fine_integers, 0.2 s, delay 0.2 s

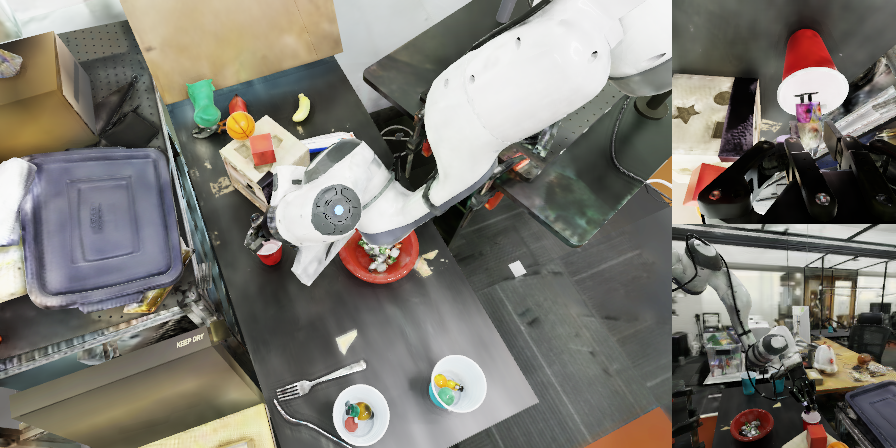R 595 -161 144, 7 -56 -83, 99 15 -2, 30. Camera 766 242 945, -31 -34 -89, -74 68 0
59461,-16061,14412,17157,20164,-5490,2953

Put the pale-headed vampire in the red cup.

60048,-15925,11548,17177,20157,-5283,0
